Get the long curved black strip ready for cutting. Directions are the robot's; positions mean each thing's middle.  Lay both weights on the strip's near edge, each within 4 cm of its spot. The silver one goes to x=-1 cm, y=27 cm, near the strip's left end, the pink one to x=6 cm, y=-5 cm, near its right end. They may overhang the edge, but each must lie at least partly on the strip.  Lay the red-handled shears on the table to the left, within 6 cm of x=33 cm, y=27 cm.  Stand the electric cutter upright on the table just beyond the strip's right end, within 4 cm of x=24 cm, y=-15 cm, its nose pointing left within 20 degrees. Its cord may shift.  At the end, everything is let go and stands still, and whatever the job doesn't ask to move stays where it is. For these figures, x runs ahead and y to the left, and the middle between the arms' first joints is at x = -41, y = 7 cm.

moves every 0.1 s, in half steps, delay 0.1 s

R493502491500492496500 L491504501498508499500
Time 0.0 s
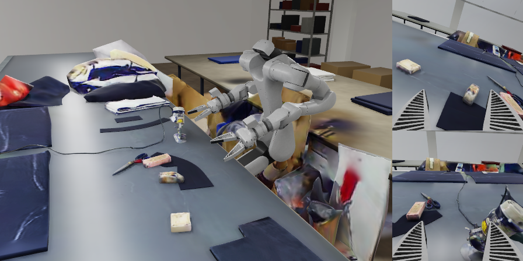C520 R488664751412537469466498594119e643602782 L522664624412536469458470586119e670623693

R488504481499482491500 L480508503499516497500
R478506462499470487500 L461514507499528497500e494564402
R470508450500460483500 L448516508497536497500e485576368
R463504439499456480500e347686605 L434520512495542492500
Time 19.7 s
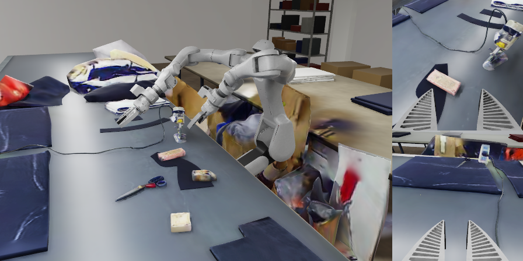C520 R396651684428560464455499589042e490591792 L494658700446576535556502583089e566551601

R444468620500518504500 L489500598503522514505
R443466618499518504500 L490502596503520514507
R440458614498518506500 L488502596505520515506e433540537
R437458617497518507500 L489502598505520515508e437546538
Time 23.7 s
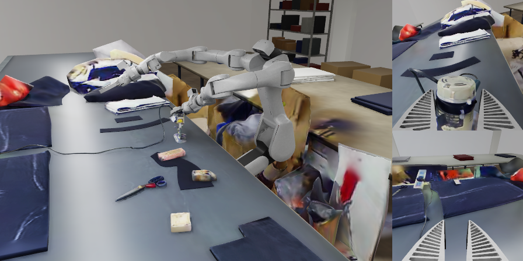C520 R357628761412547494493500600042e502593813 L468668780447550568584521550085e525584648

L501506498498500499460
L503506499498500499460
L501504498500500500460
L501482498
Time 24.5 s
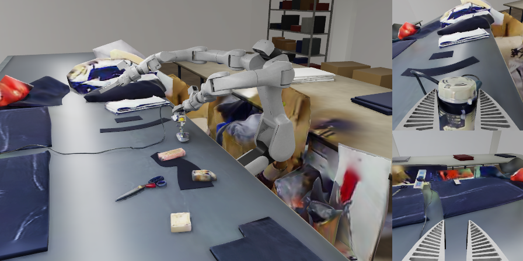C520 R357628761412547494493500600042e502593813 L470663780448552568584521549077e525580647

L489474500501498503460
L489482502503500503460e500506494
L490482503e500508494
L490482503
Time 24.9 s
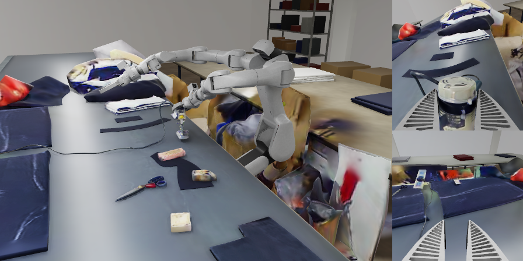C520 R357628761412547494493500600042e502593813 L470661779448553567585520549077e525578646

L490480505
L492482505
L495488502
L497494501
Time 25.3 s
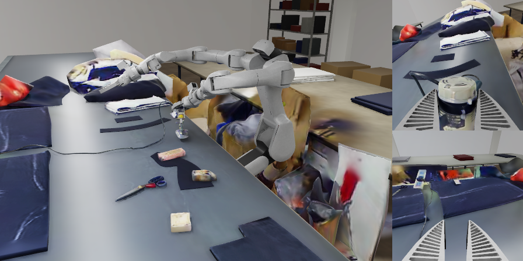C520 R357628761412547494493500600042e502593813 L469660780447551568584521550077e525578645

L497494501
L499496502
hold
hold
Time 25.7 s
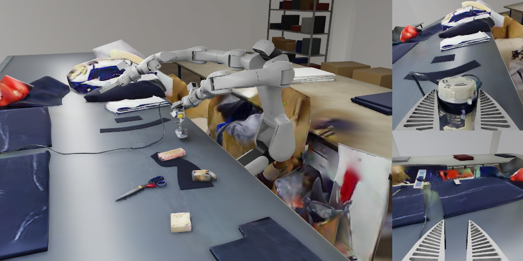C520 R357628761412547494493500600042e502593813 L468659780447551568584521550077e525578645

hold
L484496485500498500490
L471494470500496500490
L447488448499494502490
L431484434499492502490
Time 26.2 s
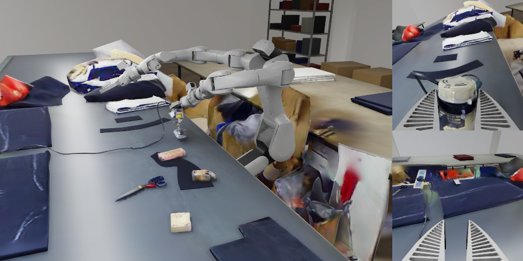C520 R357628761412547494493500600042e502593813 L465658776446551567583521551077e526578643

L419484420500490500490
L418484416500492500490e516502451
L419486414500492500490e516508451
L423498409498490499490
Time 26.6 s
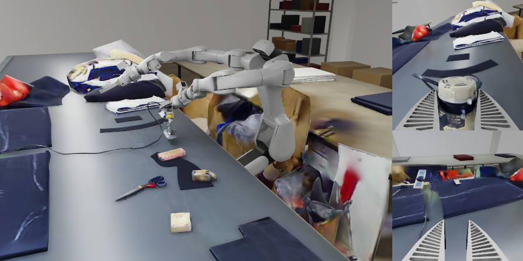C520 R357628761412547494493500600042e502593813 L450653762442550565581522555077e529576634

L430508408497490497490
L429500409498490499490
L426500406498490499490e515510465
L431500406498490499490e514514467
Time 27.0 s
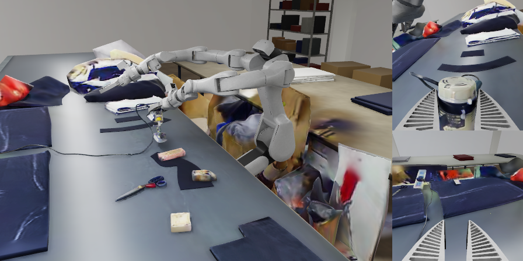C520 R357628761412547494493500600042e502593813 L436653745439550561577522560077e532576627

L438510402499490497490
L444520400500490496490
L444516400501490498490
L445516401500490500490
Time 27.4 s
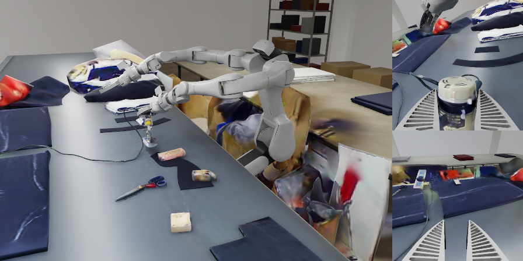C520 R357628761412547494493500600042e502593813 L423653726435551557574522564077e535577621

L450520405501492498490
L452522407501492498490e511526481
L467538434501494498490e506538489
L485560460501494496490
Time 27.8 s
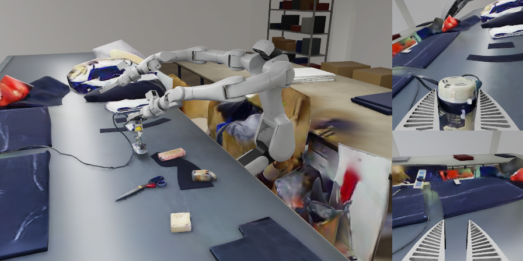C520 R357628761412547494493500600042e502593813 L412656708432550553570523568077e537580618

L502566488
L502550501
L502532505
L504524506
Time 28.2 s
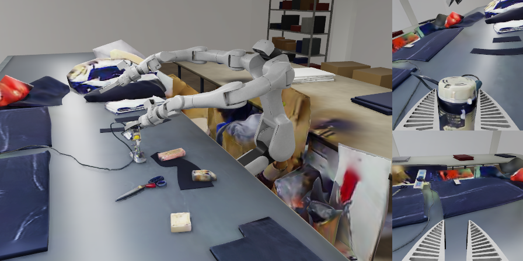C520 R357628761412547494493500600042e502593813 L411666704431551552569522569077e536586618

L504514506
L505512504
L506512502
L506512500
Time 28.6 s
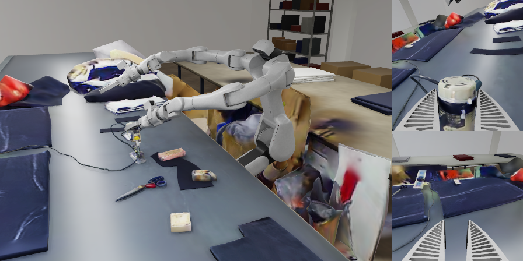C520 R357628762412547494493500600042e502593813 L410667704431550553569522569077e536587619

L506512500
L506512500
L506510500
L504510500
L504508500
L504508500
L504508501
L504506501
L504506501
L504506500
L503506499
L503506499
L503506499
L504506501
L504506501
L503506499
L503506499
L502506501498500499534
L504506501500500500534
L503504499500500500529
L499496497500500500506
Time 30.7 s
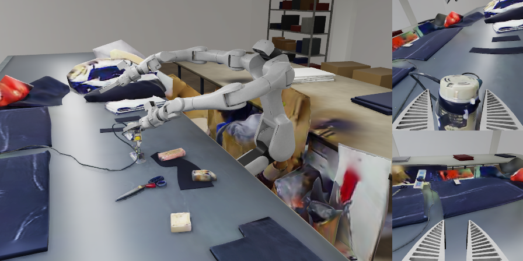C520 R357628762412547494493500600042e502593813 L411668705432551553569522569106e536588619

L496496499
L496496499
L498496499
L513486488
L526478476
L543464459
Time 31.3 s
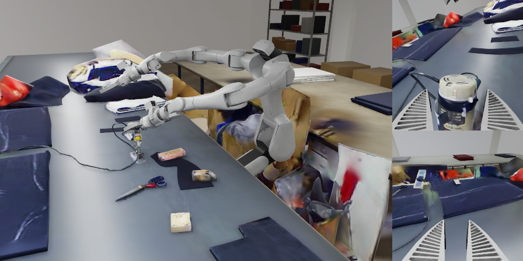C520 R357628762412547494493500600042e502593813 L413666704432550553569521569109e538587616

L558456449
L560454443
L557456444
L542466456e553490456
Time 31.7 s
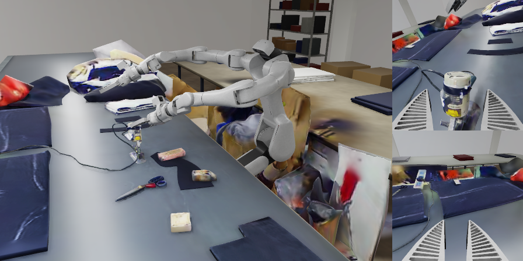C520 R357628762412547494493500600042e502593813 L425658695432550553570521569109e547581606

L530476466e542498469
L517498483
L507504492
hold
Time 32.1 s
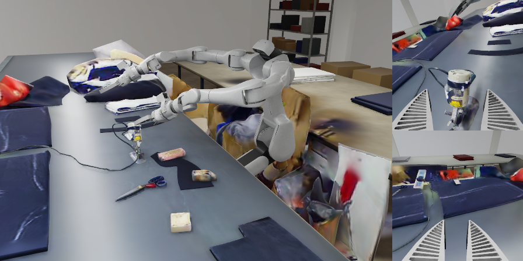C520 R357628762412547494493500600042e502593813 L430653690432550553569521569109e554580600

hold
hold
hold
hold
hold
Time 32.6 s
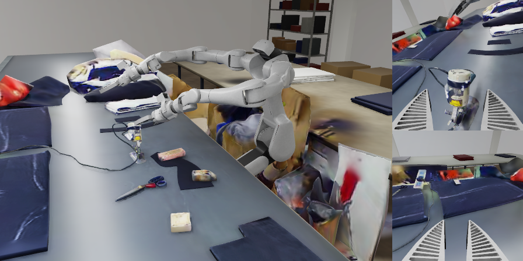C520 R357628762412547494493500600042e502593813 L430654690432550553569521569109e555580600

hold
hold
hold
hold
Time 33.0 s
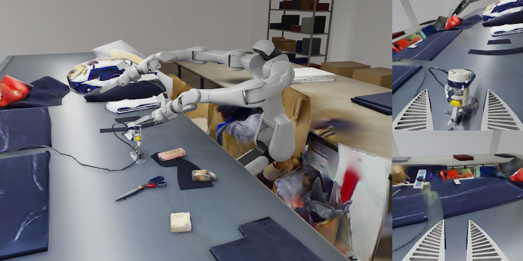C520 R357628762412547494493500600042e502593813 L430654690432550553569521569109e555580600

hold
hold
hold
hold
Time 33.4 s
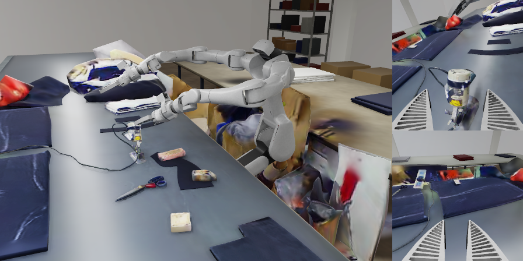C520 R357628762412547494493500600042e502593813 L430654690432550553569521569109e555580600

done
